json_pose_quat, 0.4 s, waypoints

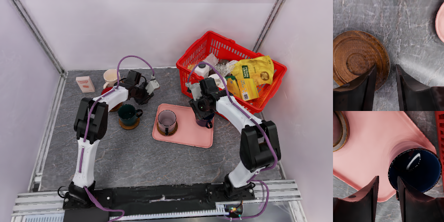R 344 -203 105, 37 22 -90, 51 -86 0, 30. L 504 66 24, 38 -49 -78, -89 -42 -17, 29. Camera -138 -13 967, 51 -3 -86, -5 -100 1
{"right": {"position": [0.344, -0.203, 0.105], "rotation": [0.060, -0.942, -0.256, -0.211], "gripper": 0.030}, "left": {"position": [0.504, 0.066, 0.024], "rotation": [0.104, 0.783, -0.527, 0.313], "gripper": 0.029}}

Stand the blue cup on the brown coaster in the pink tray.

{"right": {"position": [0.353, -0.200, 0.077], "rotation": [0.058, -0.941, -0.255, -0.214]}, "left": {"position": [0.502, 0.066, 0.023], "rotation": [0.105, 0.786, -0.525, 0.309], "gripper": 0.030}}
